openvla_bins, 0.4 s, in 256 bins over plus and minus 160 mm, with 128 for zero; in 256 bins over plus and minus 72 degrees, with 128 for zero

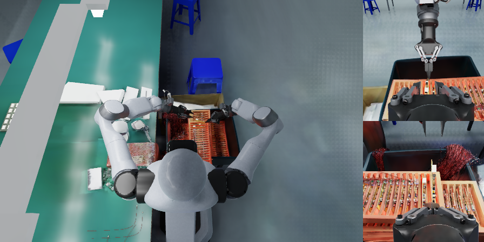R 180 11 1488, -64 34 68, 0 -89 45, 2. L 76 -39 1402, 83 24 50, 2 89 -45, 30. Camera 1265, 1 -46 -89

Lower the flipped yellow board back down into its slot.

129 129 130 128 130 127 0 128 127 126 161 138 148 84
